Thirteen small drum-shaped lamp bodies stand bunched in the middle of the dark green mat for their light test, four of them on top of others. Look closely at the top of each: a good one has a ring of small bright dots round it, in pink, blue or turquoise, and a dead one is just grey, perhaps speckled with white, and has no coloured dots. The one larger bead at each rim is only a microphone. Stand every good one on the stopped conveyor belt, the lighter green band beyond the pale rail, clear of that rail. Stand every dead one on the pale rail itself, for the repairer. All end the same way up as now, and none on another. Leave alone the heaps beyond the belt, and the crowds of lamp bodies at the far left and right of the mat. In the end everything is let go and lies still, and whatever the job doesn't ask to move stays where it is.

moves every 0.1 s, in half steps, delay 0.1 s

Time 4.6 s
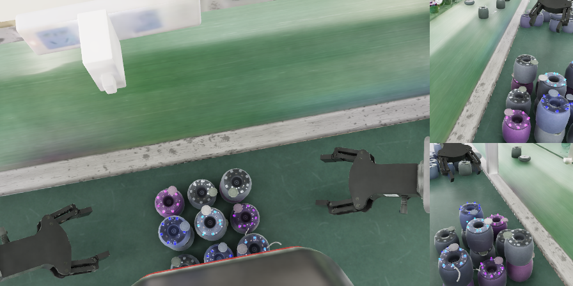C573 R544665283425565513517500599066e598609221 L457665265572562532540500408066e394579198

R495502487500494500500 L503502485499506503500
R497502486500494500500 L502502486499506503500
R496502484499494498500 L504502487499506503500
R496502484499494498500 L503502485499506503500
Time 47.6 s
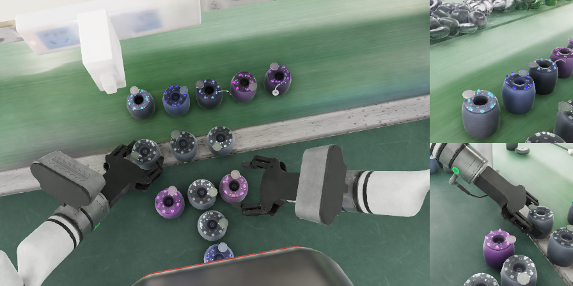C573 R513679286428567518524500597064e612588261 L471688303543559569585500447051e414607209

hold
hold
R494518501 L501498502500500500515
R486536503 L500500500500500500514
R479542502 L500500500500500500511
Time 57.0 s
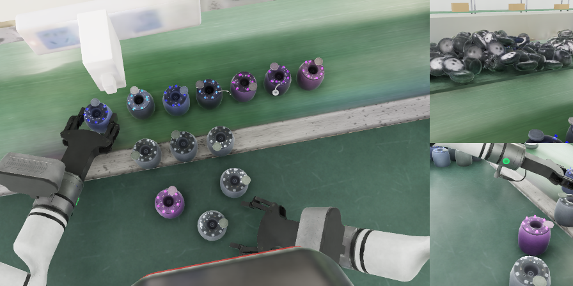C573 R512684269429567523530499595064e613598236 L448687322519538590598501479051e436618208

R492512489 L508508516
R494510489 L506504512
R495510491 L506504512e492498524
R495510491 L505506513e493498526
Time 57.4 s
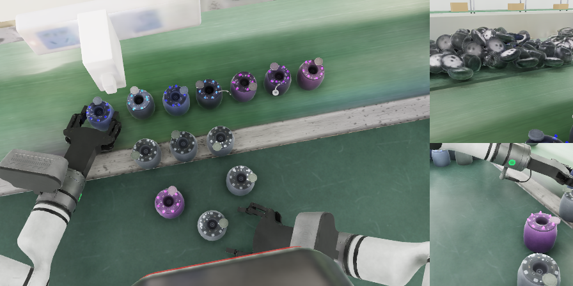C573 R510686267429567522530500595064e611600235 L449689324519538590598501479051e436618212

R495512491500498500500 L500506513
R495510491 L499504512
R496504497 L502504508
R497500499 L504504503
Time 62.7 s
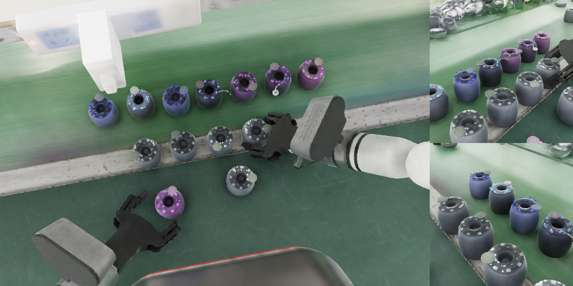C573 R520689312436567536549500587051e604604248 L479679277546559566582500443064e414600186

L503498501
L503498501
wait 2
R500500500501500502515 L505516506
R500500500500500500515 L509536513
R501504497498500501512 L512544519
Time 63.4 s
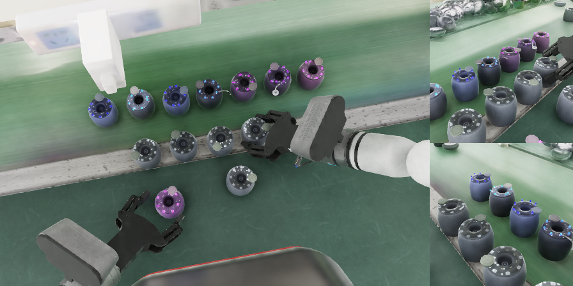C573 R520688313435567536550501587062e604604248 L480683278546559566582500443064e416602187

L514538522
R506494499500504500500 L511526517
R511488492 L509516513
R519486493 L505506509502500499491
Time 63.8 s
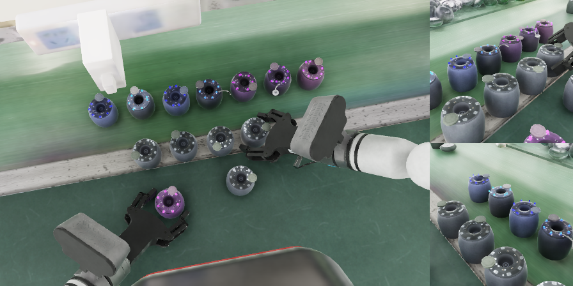C573 R520687312435567537549500587064e605604247 L482689280546559566582500443064e419607190

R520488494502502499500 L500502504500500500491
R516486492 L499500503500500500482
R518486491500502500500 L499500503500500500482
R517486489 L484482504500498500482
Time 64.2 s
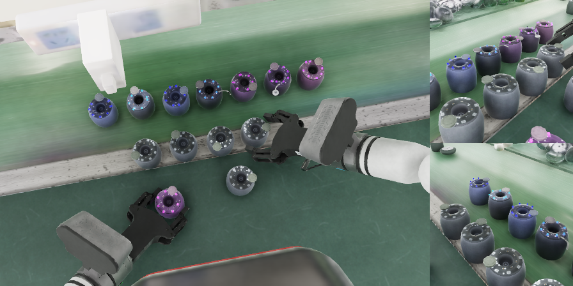C573 R523684310435566538551501586064e608601245 L482690281547559566582500443051e419606190

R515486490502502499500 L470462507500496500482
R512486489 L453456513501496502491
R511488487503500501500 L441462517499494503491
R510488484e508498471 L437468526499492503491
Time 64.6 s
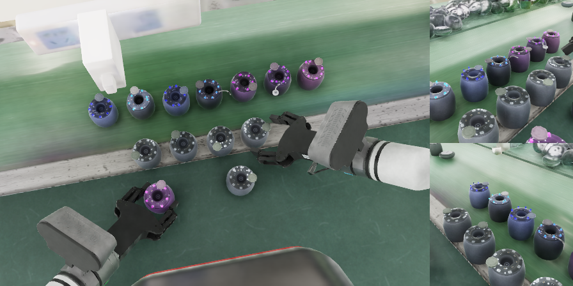C573 R524680308435565539552500586064e611599242 L475681283545558568584500445051e414602191

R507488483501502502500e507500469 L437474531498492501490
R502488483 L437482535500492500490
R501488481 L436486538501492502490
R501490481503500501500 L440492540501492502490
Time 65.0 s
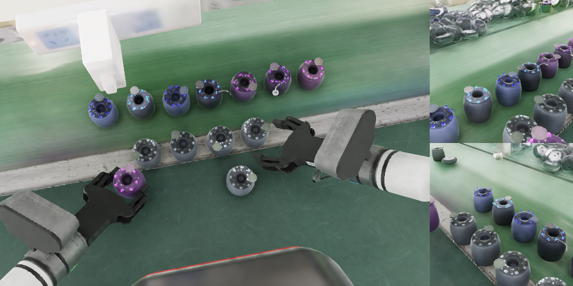C573 R525677305435564540553501585064e612599237 L463677290540559570587500450051e407598194

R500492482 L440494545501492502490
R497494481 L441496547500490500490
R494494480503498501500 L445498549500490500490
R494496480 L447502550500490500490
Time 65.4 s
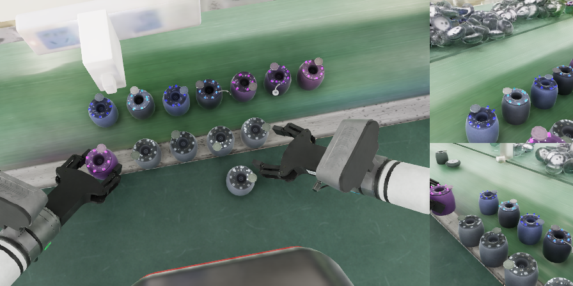C573 R524676302434563541553500585064e612599233 L453677298536559572590500456051e404596198

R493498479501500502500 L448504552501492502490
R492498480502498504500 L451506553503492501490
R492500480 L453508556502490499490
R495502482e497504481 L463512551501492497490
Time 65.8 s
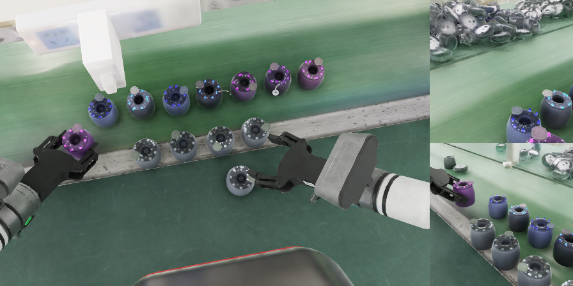C573 R522675297432561541552501585064e612599230 L440680309530559575593500463051e403597206

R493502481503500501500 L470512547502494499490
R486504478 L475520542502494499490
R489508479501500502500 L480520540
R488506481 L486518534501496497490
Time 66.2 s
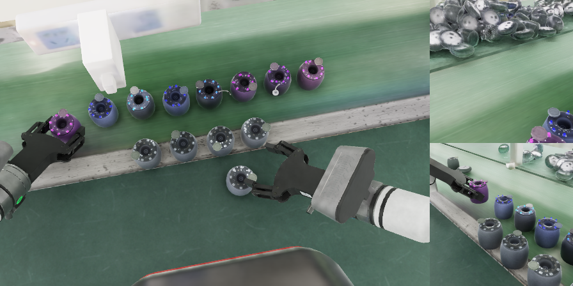C573 R519675293432560542552500585064e612599227 L434684317527559576594501467051e405599214

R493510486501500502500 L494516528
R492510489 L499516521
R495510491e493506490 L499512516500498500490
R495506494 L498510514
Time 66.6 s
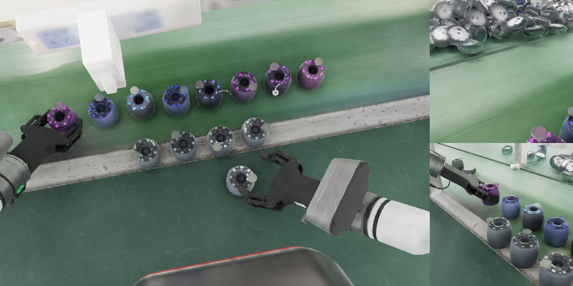C573 R518676290431559542552500585064e611600225 L432688320526559577595500468051e407601218

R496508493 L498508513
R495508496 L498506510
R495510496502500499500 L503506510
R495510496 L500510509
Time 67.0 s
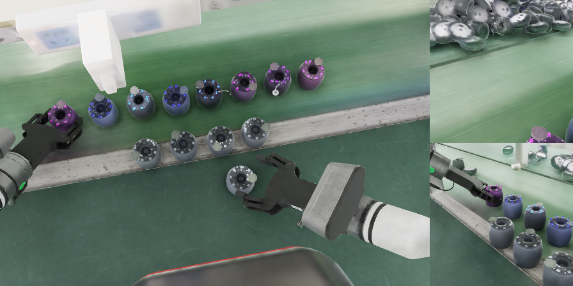C573 R517677289431559542553500585064e609601224 L431690322525559577595501468051e408602220

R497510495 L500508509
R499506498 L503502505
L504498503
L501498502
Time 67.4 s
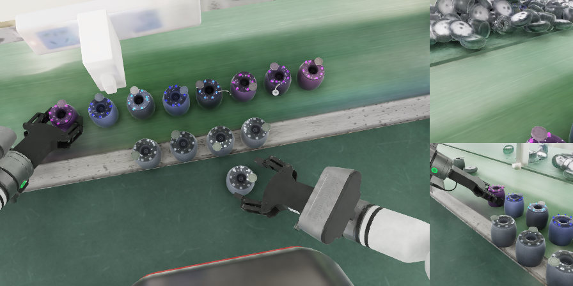C573 R516678289431559543553500585064e609602224 L431691323525559577595501468051e410603222

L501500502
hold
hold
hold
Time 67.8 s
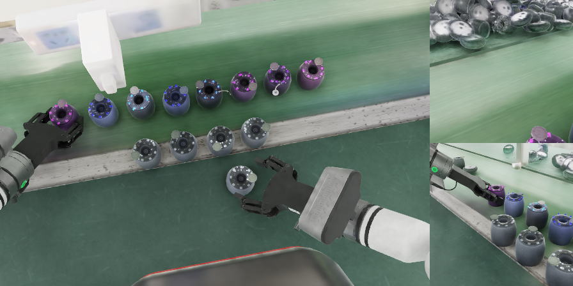C573 R516679288431559542553500585064e609602224 L431691323525559577595501468051e410603222

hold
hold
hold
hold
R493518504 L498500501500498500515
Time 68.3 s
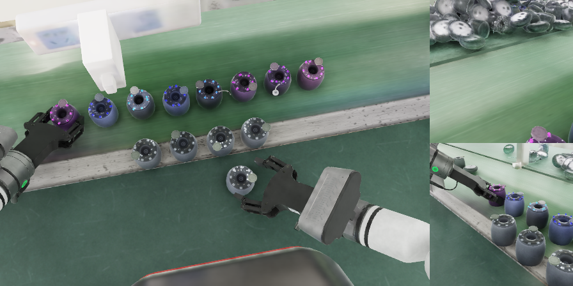C573 R516679288431559542553500585064e609602225 L432691323525559577595500468051e410603222

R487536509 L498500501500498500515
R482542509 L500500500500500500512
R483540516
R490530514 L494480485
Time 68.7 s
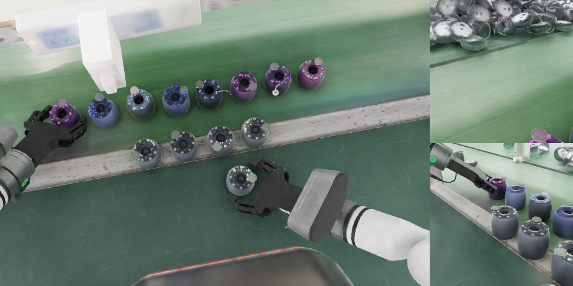C573 R513687289431559542553501585064e607603234 L431691323525559577595501469064e409602220

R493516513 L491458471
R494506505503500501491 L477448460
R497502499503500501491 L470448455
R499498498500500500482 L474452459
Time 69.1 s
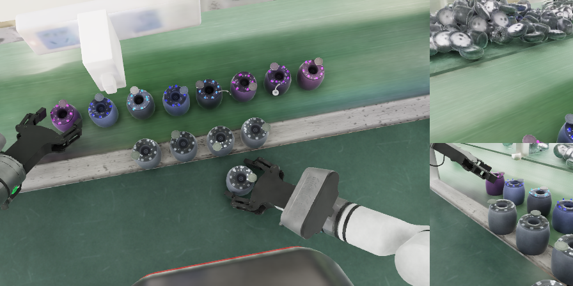C573 R512690291431559543553500585060e606604241 L432682318526558577595500468064e404598215

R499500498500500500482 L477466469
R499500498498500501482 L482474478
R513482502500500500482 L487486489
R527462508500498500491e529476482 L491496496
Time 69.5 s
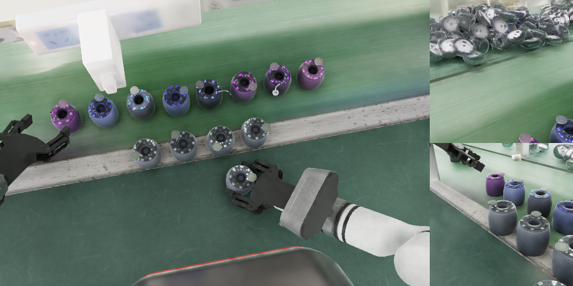C573 R512688291431559542552500585051e608602241 L429675312526559577595500468064e399592208

R544456515500500500491 L495498498
R554460517503498496491 L496498500
R560468525 L494500501
R562474533e531430572 L496500500
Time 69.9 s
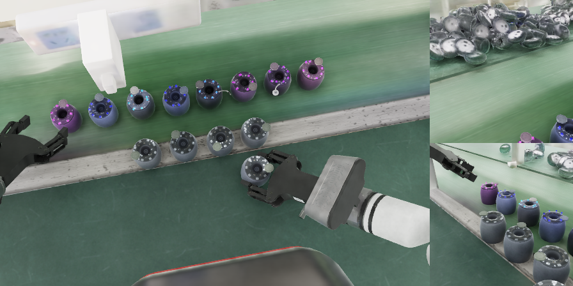C573 R521680294431559542553502585051e614594244 L428675312525559577595500468064e399591208

R562484545
R560490550
R549498551
R537504549e496486527
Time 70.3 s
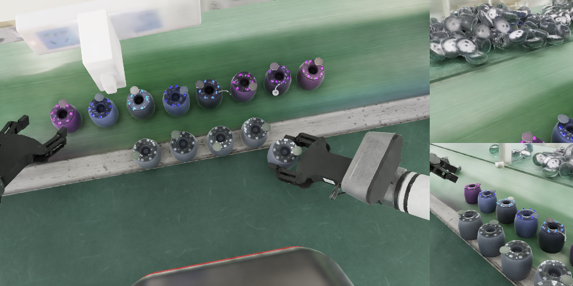C573 R533679302431559542553501585051e616585256 L428675312525559577595501469064e399591208

R524514546e489504517
R518522538
R507522530
R496516527
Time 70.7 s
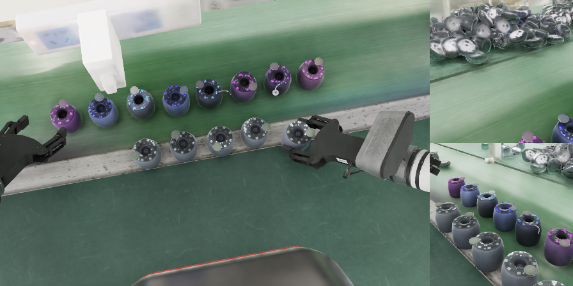C573 R538682310432559543553500585051e614585261 L428675312525559577595501469064e399591208

R494516519e487522498
R493514513e493522490
R499514507
R498512505
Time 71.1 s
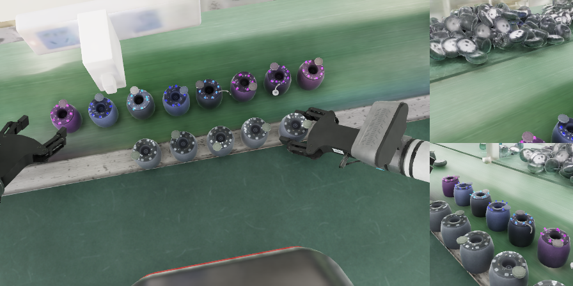C573 R537686314431559543553500585051e611588262 L428675312525559577595501469064e399591208

R495508507
R494510505e494516489
R494510505e495518487
R496510502
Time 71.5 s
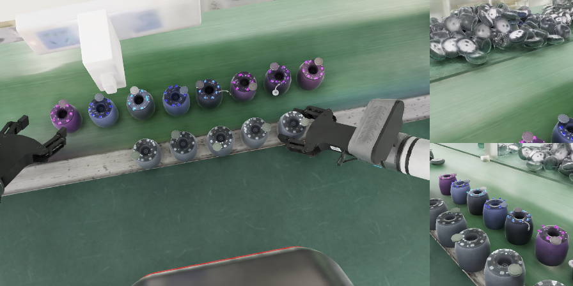C573 R537687316431559543553500585051e610590262 L428675312525559577595501469064e399591208

R498506501
hold
hold
hold
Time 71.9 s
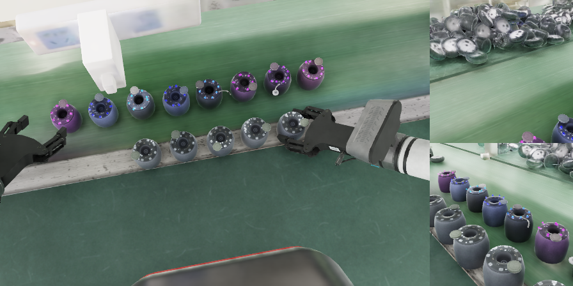C573 R537688316431559543553500585051e609591261 L428675312525559577595501469064e399591208

hold
R497500499500502500514
R500500500500502500514
R502500499498500501511
hold
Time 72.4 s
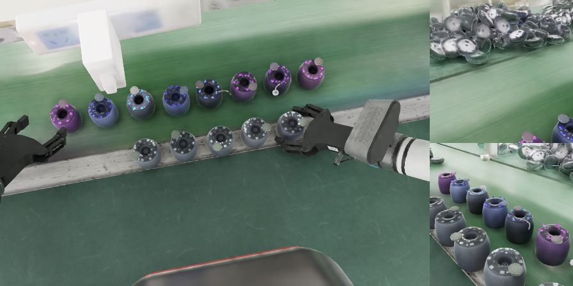C573 R536688315431559543553501585064e609592261 L428675312525559577595501469064e399591208

hold
hold
hold
R513480491
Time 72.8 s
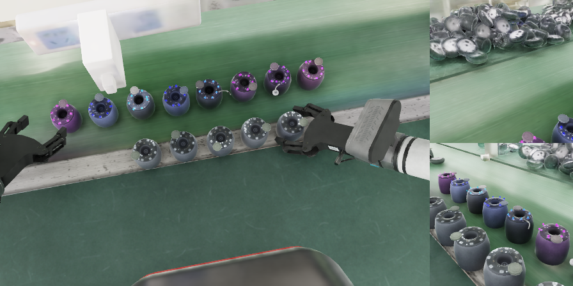C573 R536688316431559543553500585064e610590261 L428675312525559577595501469064e399591208

R523460483
R543438480
R555426476e557430459
R547442482e544446463
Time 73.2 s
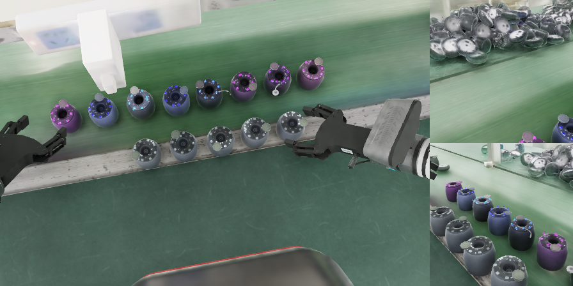C573 R541676312430558542553501585064e616583258 L428675312525559577595501469064e399591208

R536470486
R516488492
R506494499
hold
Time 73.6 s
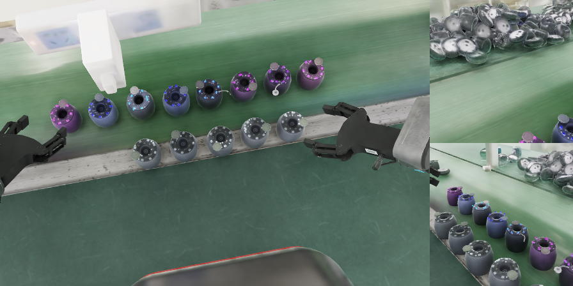C573 R546672310431559543553500585064e621577254 L428675312525559577595501469064e399591208

hold
hold
hold
hold
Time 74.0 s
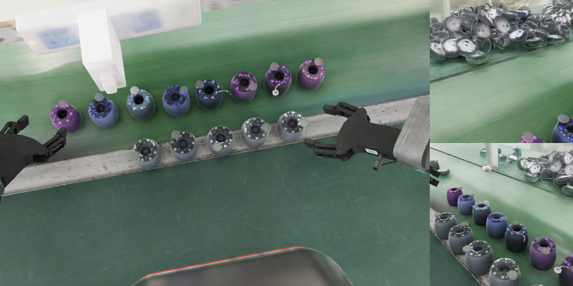C573 R546672310431559543553500585064e621577254 L428675312525559577595501469064e399591208

hold
hold
hold
hold
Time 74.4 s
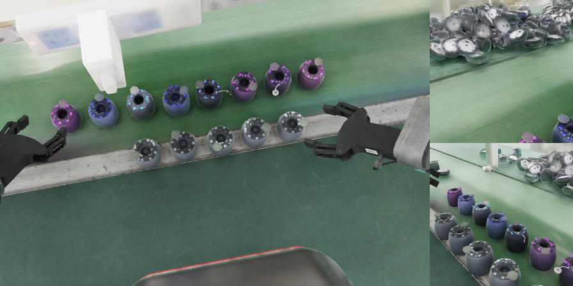C573 R546672310431559543553500585064e621577254 L428675312525559577595501469064e399591208

hold
hold
hold
hold
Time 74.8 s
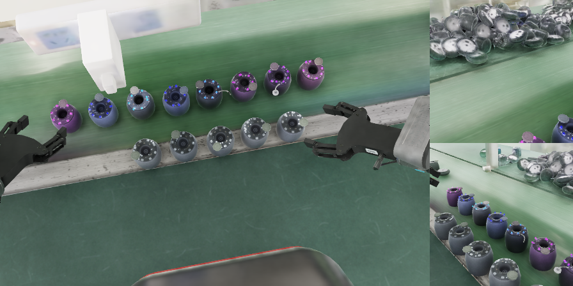C573 R546672310431559543553500585064e621577254 L428675312525559577595501469064e399591208

done
